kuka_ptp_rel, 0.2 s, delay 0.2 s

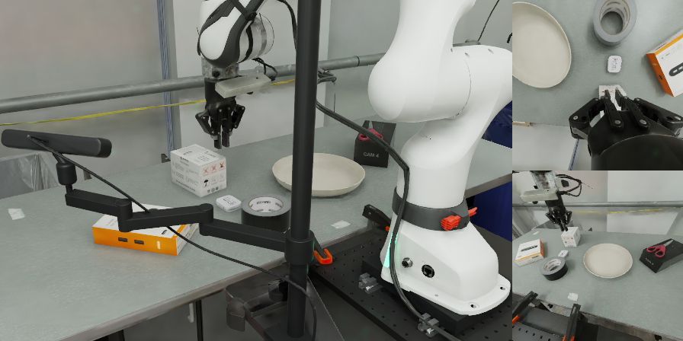R joints -14 19 22 -125 -12 143 13, 553 87 147, 0 -1 -100, -9 100 -1, 17. Camera -486 691 601, 76 -51 -41, -56 -83 0

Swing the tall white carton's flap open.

PTP_REL {A1 -0.15, A2 2.60, A3 -0.24, A4 4.09, A5 -0.49, A6 -1.68, A7 -0.93}
GRIP(0.0)
